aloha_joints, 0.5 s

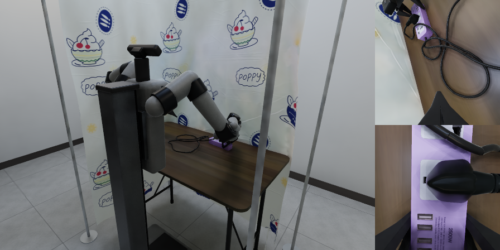R joints -23 29 -29 -92 -27 27 -76, 512 -126 21, 3 37 -93, 100 -8 0, 49. L joints -41 71 -53 -86 -7 -52 -26, 437 226 160, 26 -76 -59, -66 31 -68, 0. Camera -645 -751 628, 73 59 -34, 63 -78 0
[-0.707, 1.242, -0.928, -1.493, -0.126, -0.913, -0.446, 0.00, -0.401, 0.513, -0.512, -1.611, -0.477, 0.464, -1.318, 0.54]

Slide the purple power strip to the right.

[-0.707, 1.242, -0.928, -1.493, -0.126, -0.913, -0.446, 0.00, -0.410, 0.525, -0.481, -1.565, -0.463, 0.381, -1.338, 0.06]
